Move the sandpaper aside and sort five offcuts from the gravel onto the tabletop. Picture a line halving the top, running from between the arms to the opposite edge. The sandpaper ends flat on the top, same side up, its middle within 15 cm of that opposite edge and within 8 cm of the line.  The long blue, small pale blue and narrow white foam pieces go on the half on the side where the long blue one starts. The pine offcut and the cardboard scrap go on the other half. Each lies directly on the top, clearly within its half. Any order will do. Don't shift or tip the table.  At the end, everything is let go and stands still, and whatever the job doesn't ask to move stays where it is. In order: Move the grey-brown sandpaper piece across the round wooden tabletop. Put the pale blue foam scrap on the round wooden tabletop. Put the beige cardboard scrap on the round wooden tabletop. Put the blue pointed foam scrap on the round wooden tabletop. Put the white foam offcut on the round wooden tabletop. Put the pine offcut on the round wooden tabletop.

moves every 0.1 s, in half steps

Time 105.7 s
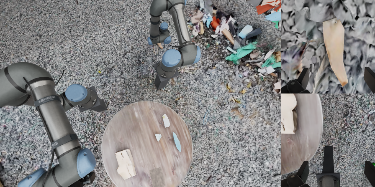C578 R426703194493598520405500469087 L551893486500600500598500521087

L495512519500496500493
L496514522500496500493
L497514520500496500492
L497518520500496500492
L497522520500494500484
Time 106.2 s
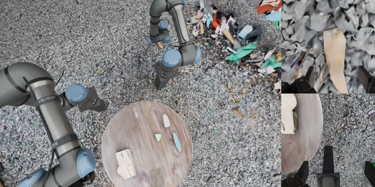C578 R426703194493598520405500469087 L550896491500600500597500525072

L497522518500494500492
L500524510500496500487
L502524504500500500494
L501522498498500499489
L501518498500500500495
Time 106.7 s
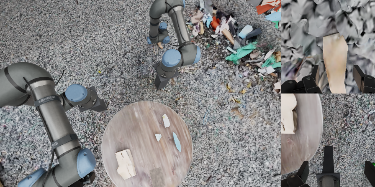C578 R426703194493598520405500469087 L550901493500600500597500526058

L500512500500500500495
L500510500
L500504500499500502460
L500504500499500502460
L500500500500500500460
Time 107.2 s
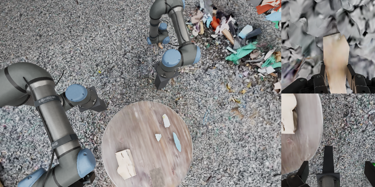C578 R426703194493598520405500469087 L550903492500600500596500526036

L500500503500500500464
L501500498500500500465
L500500500500500500465
hold
hold
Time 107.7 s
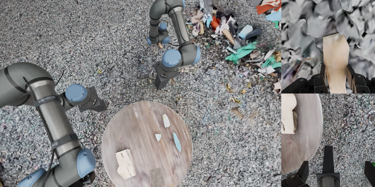C578 R426703194493598520405500469087 L550903493500600500596500526036

hold
hold
L498484499
L500468500
L500432500
L499406504
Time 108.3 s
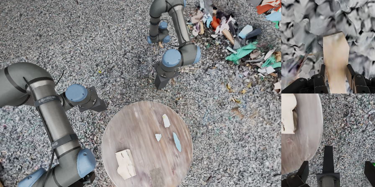C578 R426703194493598520405500469087 L550896492500600500596500526036

L500428503
L499466504
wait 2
L508494503
L524480511500504500490
L554454521500510500490
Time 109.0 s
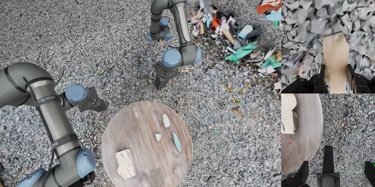C578 R426703194493598520405500469087 L552887493500600500597500525036

L588426529500518500490
L621400532500522500490
L652378525500526500490
L682358512500530500490
L707338489500536500490
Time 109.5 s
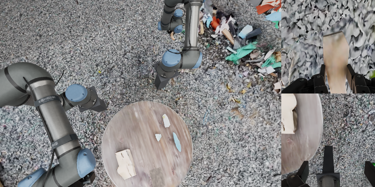C578 R426703194493598520405500469087 L579866498500600500600500509036

L727320462500540500490
L738306425500542500490
L656372440500526500490
L657368413500528500490
L668350372500534500490
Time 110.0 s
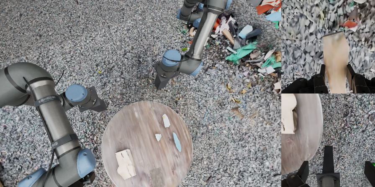C578 R426703194493598520405500469087 L626828483500600499598500479036

L651362384502530501490
L636360357503530500490
L630350315500534500490
L614364333500532500490
L588370318500532500490
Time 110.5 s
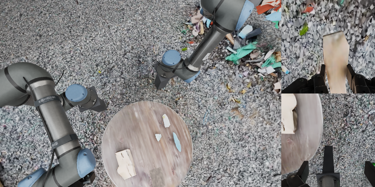C578 R426703194493598520405500469087 L657796448500600500589500455035

L569364284500536500490
L561376305501532498490
L530384302501530498490
L503384281500534500490
L502394303500530500490
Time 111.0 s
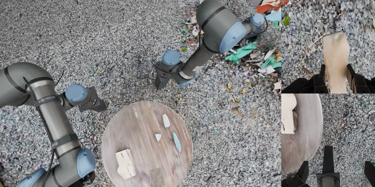C578 R426703194493598520405500469087 L666767400500600500574500433035

L474404317500530500490
L448408310500530500490
L415380249500542500490
L396400283500538500490
L385418314500534500490
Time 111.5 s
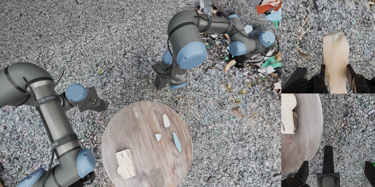C578 R426703194493598520405500469087 L651746355500600500554500416035

L385434350501530498490
L391450382500526500490
L407462414500522500490
L428474440500516500490
L455484463500508500490
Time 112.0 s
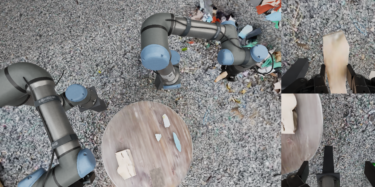C578 R426703194493598520405500469087 L630736332500600500538500408035

L479494484
L495498496
L500500500
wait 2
L499500494500502500490
L499500482500506500490
L497500460500512500490
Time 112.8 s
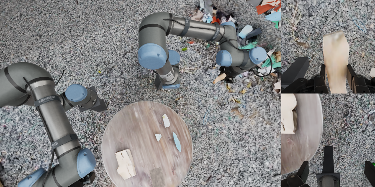C578 R426703194493598520405500469087 L628736329500600500536500407035

L494498438500518500490
L490500417500524500490
L480500397500530500490
L471502380498536499490
L456504363498540499490
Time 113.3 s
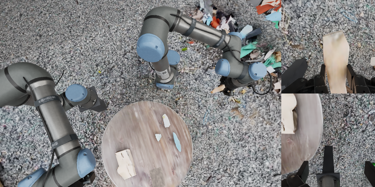C578 R426703194493598520405500469087 L624736308500600500514500401035

L441506350500544500490
L421508339500548500490
L400510334500550500490
L376514333500552500490
L352516335500554500490
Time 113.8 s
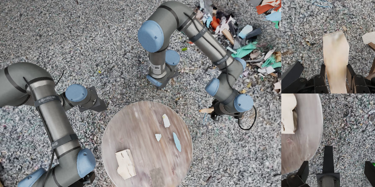C578 R426703194493598520405500469087 L602738271500600500476500403035

L329518345500554500490
L305520357500556500490
L286522372500556500490
L272526394500556500490
L262528417500552500490
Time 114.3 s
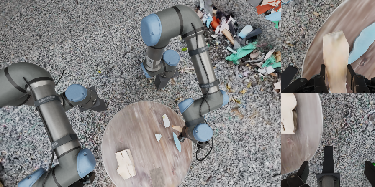C578 R426703194493598520405500469087 L557743242500600500437500422035

L256530440500550500490
L258528462500550500490
L265528485500548500490
L278528504500544500490
L296528521500538500490
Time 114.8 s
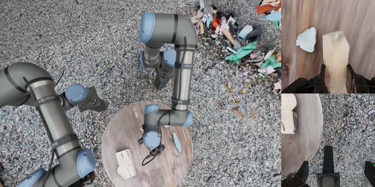C578 R426703194493598520405500469087 L504750237500600500413500450035

L320526529500534500490
L346522534500530500490
L376518534500524500490
L408514528500516500490
L444508518500510500490
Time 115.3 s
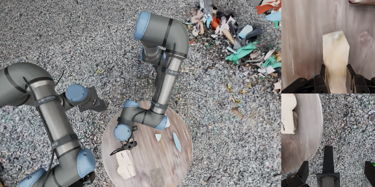C578 R426703194493598520405500469087 L474754244500600500405500468035

L477504507
L494500501
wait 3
L500512500
L500524500
L500534500
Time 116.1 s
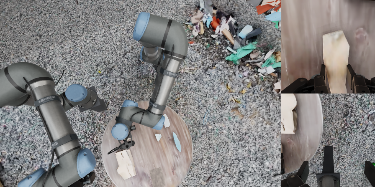C578 R426703194493598520405500469087 L473757244500600500405500469035

L499532502
L499524502
L499516502
L500508500500500500530
L502502501500500500530
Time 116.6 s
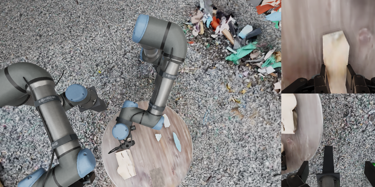C578 R426703194493598520405500469087 L472761244500600500405500469039

L502498501500500500530
L500498503500500500521
L499478502500500500510
L500458500
L500420500500500500523
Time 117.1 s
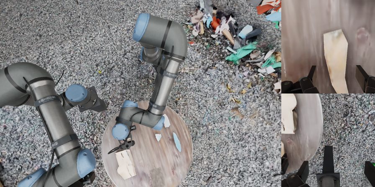C578 R426703194493598520405500469087 L473758244500600500405500470065

L500398500500500500522
L500376500500500500520
L500376500498500499508
L500418500
L500464500
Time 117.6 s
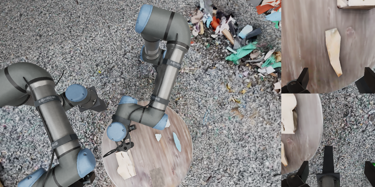C578 R426703194493598520405500469087 L473734244500600500405500470087

hold
hold
hold
hold
hold
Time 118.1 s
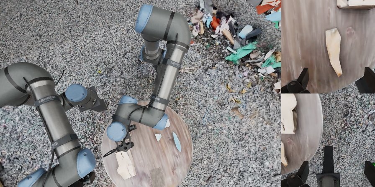C578 R426703194493598520405500469087 L473734244500600500405500470087

hold
hold
hold
hold
hold
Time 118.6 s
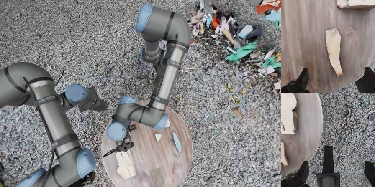C578 R426703194493598520405500469087 L473734244500600500405500470087

hold
hold
hold
hold
hold
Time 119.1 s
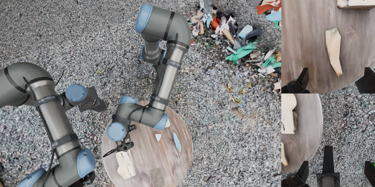C578 R426703194493598520405500469087 L473734244500600500405500470087

done
